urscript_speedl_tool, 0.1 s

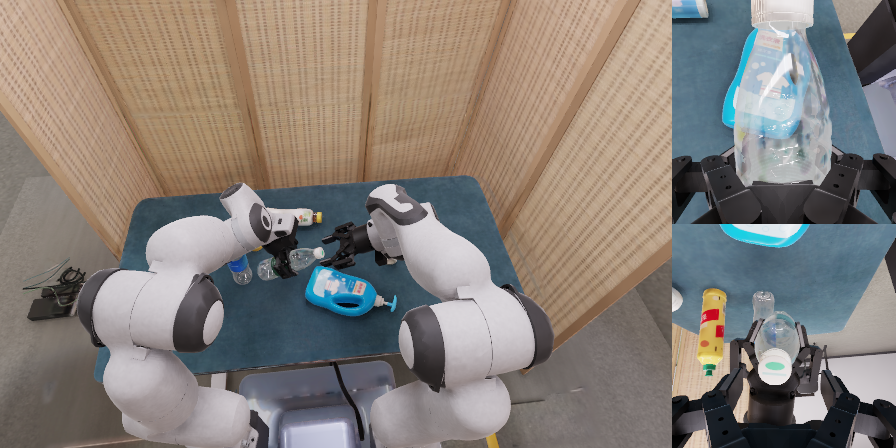R -24 979 589, -85 53 0, -5 -8 -100, 68. L -115 1071 593, 45 88 -18, -10 -15 -98, 51. Camera 1252, 0 82 57, 100 -1 0

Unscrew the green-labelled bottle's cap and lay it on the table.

speedl(in_tool([0.001, 0.002, 0.006, 0.00, 0.00, 0.00]), a=5) # right
rq_move(50) # right
speedl(in_tool([0.000, 0.000, 0.000, 0.00, 0.00, 0.00]), a=5) # left
rq_move(221) # left
